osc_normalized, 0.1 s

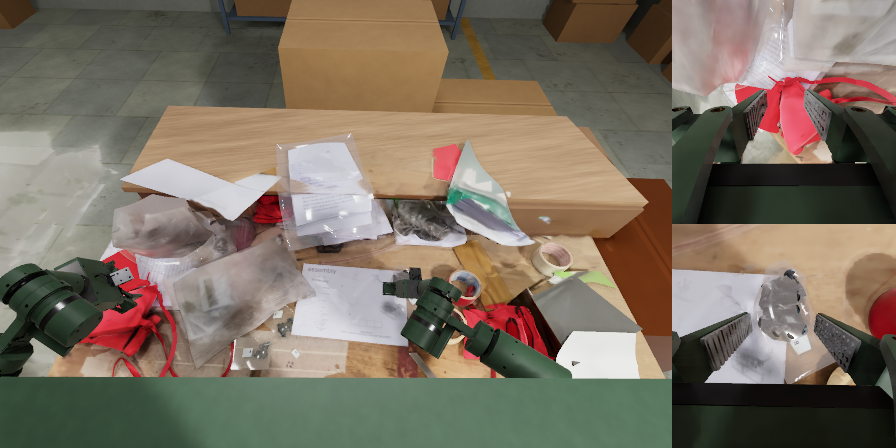R 488 -197 19, 41 -1 -91, -4 -100 0, 74. L 438 486 141, 40 18 -90, -74 -52 -43, 46. Base. Head 0 54. Camera 115 0 849, 59 0 -81, 0 -100 1

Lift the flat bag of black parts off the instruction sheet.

[-0.002, 0.003, -0.004, 0.000, 0.000, 0.000, -0.59, -0.034, -0.141, 0.018, -0.073, 0.027, 0.047, -0.14, 0.000, 0.000, 0.000, 0.000, 0.000]
